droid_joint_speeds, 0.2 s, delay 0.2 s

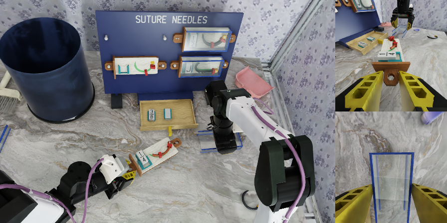R joints 10 115 85 -62 15 94, 369 -284 51, 2 -26 -96, -100 -10 1, 70. L joints -41 101 19 62 19 6, 261 24 56, 49 -80 -34, -85 -52 1, 28. Camera -1 2 841, 51 -11 -85, -4 -99 11

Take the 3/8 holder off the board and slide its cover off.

[0.00, 0.02, -0.03, 0.04, -0.02, -0.01, 0.39, 0.00, 0.00, 0.00, 0.00, 0.00, 0.00, 0.85]
